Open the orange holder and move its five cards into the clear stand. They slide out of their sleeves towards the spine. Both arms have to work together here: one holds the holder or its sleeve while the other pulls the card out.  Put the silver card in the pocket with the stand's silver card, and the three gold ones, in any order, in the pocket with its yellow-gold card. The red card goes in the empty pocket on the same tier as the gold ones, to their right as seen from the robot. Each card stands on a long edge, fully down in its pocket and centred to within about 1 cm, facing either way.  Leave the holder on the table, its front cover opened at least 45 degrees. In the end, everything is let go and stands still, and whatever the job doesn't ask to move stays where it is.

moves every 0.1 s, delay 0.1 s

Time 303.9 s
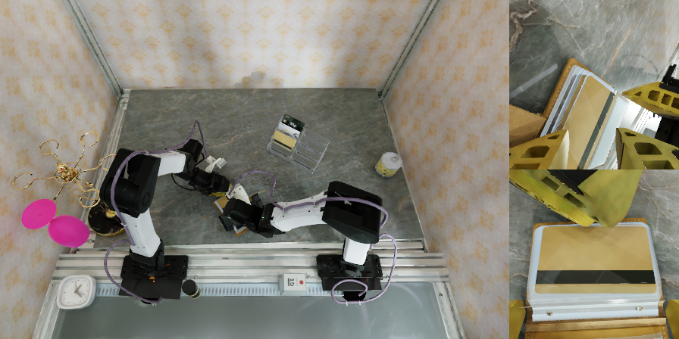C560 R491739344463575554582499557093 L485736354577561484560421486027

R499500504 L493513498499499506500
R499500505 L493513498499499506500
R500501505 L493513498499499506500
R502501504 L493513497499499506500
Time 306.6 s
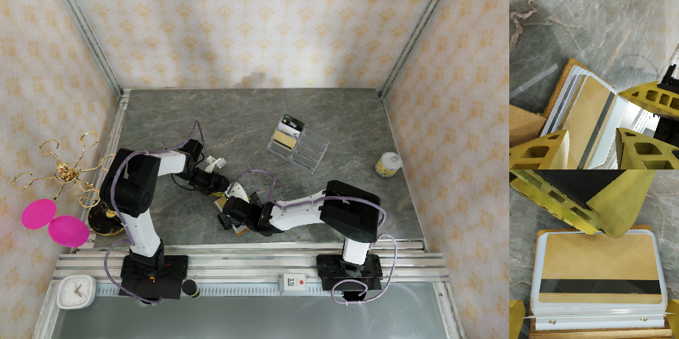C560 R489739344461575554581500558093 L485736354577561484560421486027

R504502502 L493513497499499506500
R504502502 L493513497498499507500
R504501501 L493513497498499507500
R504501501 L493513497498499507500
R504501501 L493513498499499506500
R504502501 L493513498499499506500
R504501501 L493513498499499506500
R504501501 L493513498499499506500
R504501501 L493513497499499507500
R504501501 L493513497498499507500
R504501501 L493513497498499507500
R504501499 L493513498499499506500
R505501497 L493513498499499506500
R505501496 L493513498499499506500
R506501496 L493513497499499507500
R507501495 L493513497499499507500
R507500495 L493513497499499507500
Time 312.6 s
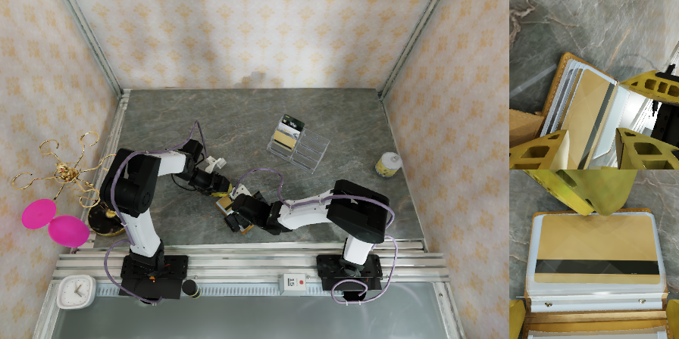C560 R493741344457577548574499567093 L486735354578561484559421486026

R499497502 L493513499499499507500
R499497502 L493513499499499507500
R500498502 L493513499499499507500
R500499502 L493513499499499507500
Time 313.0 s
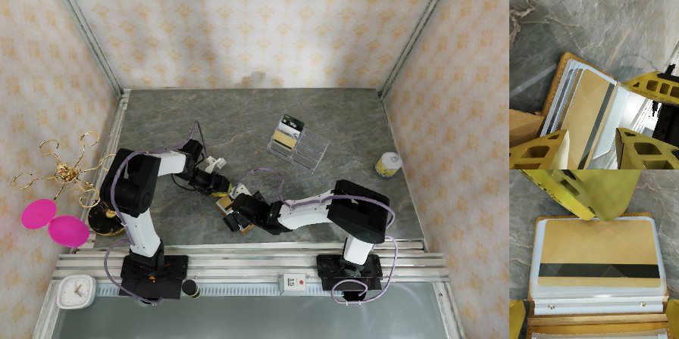C560 R493740344456576548574500567093 L486735354578561484559421486026

L493513499499499507500
L493513499499499507500
R500499502 L493513499499499507500
L493513499499499507500
L493513499499499507500
L493513499499499507500
L493513499499499507500
R500498502 L493513499499499507500
R499498503 L493513499499499507500
R499498503 L493513499499499507500
R498498503 L493513499499499507500
R498499502 L493513499499499507500
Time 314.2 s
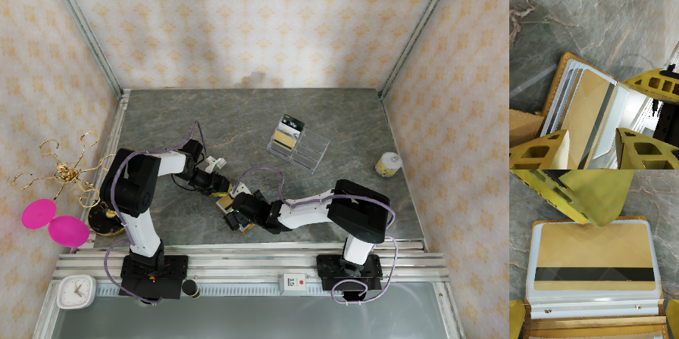C560 R493740345457576549575500566093 L486735354578561484559421486026

R498499502 L493513499499499507500
R498500502 L493513499499499507500
R499501501 L493513499499499507500
R499502501 L493513499499499507500
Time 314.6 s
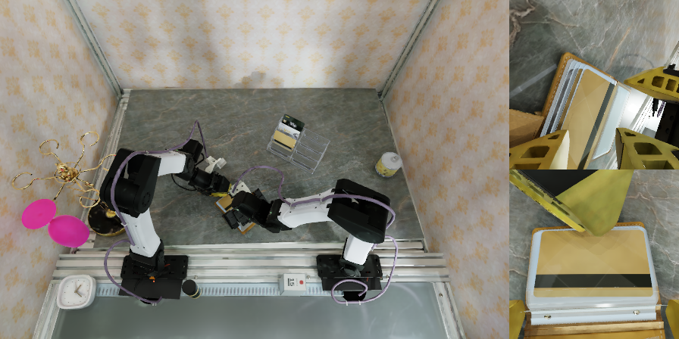C560 R492739346456575550575500566093 L486735354578561484559421486026

R498503500 L493513499499499507500
R497503501 L493513499499499507500
R497504500 L493513499499499507500
R499506499499498498500 L493513499499499507500
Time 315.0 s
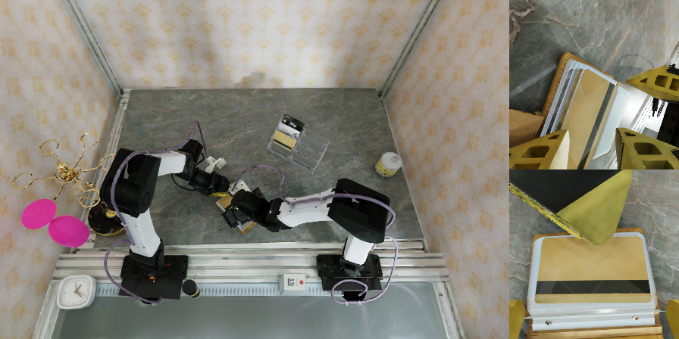C560 R491738347456574550576501565093 L486735354578561484559421486026

R500508498499498497500 L493513499499499507500
R500508498499498497500 L493513499499499507500
R500508498499498497500 L493513499499499507500
R501508498498498497500 L493513499499499507500
R501508497498498498500 L493513499499499507500
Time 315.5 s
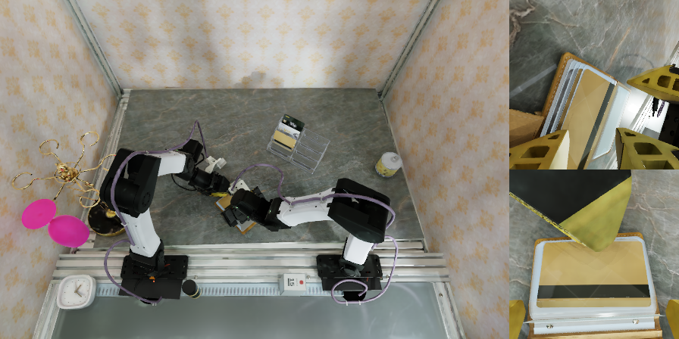C560 R491737347455574551575501566093 L486735354578561484559421486026

R502508497498499498500 L493513499499499507500
R501506497 L493513499499499507500
R501504497 L493513499499499507500
R501504497 L493513499499499507500
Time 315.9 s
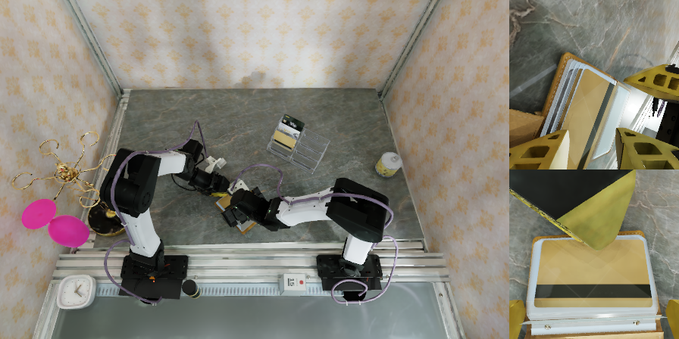C560 R491738347456575550575500566093 L486735354578561484559421486026

R501504497 L493513499499499507500
R501503498 L493513499499499507500
R502503498 L493513499499499507500
R502503499 L493513499499499507500
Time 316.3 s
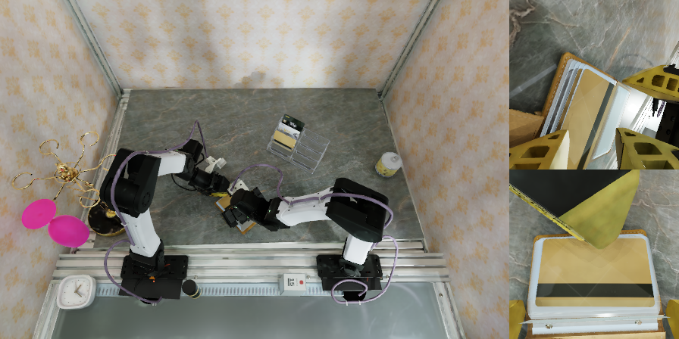C560 R491739347456575549575501566093 L486735354578561484559421486026

R502503499 L493513499499499507500
R502502499 L493513499499499507500
R502502499 L493513499499499507500
R502502500 L493513499499499507500
R502502500 L493513499499499507500
R502501500 L493513499499499507500
R502501500 L493513499499499507500
R502501500 L493513499499499507500
L493513499499499507500
L493513499499499507500
L493513499499499507500
R502501498 L493513499499499507500
R504501497 L493513499499499507500
R505501496 L493513499499499507500
R506501497 L493513499499499507500
R507502497 L493513499499499507500
R507503496 L493513499499499507500
R507503496 L493513499499499507500
R507503496 L493513499499499507500
R506503497 L493513499499499507500
R506502497 L493513499499499507500
R504501499 L493513499499499507500
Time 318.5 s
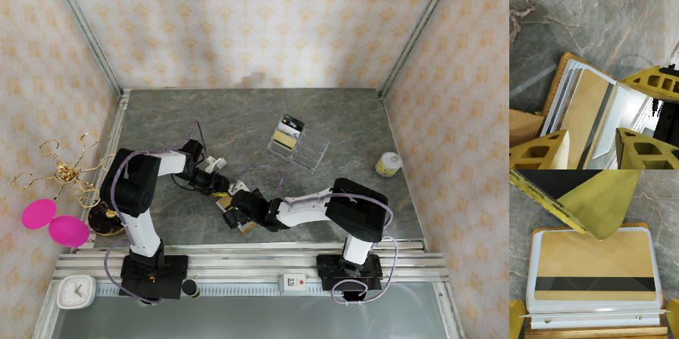C560 R492740346456576548575501566093 L486735354578561484559421486026

R500498501 L493513499499499507500
R499498503 L493513499499499507500
R498498504 L493513499499499507500
R498498504 L493513499499499507500
R498498504 L493513499499499507500
R498498503 L493513499499499507500
R498498503 L493513499499499507500
R498498504 L493513499499499507500
R498498503 L493513499499499507500
R498498503 L493513499499499507500
R498498502 L493513499499499507500
R498498502 L493513499499499507500
R497498502 L493513499499499507500
R498498502 L493513499499499507500
R498498502 L493513499499499507500
R497498501 L493513499499499507500
R497498501 L493513499499499507500
R497498501 L493513499499499507500
R497498501 L493513499499499507500
